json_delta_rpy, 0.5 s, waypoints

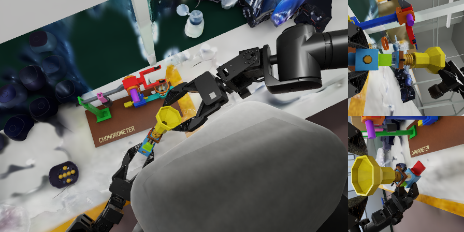R 262 5 258, -12 87 -48, -98 -4 19, 68. L 218 104 125, 66 -75 0, -73 -64 -23, 36. Camera 145 34 873, 19 -7 -98, -34 -94 0

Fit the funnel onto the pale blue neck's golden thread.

{"right": {"position": {"x": 0.3, "y": -0.1, "z": 0.0}, "grip": 0.29}, "left": {"position": {"x": 4.2, "y": -6.4, "z": -4.5}, "rotation": {"roll": -0.2, "pitch": 0.1, "yaw": 0.0}, "grip": 0.00}}
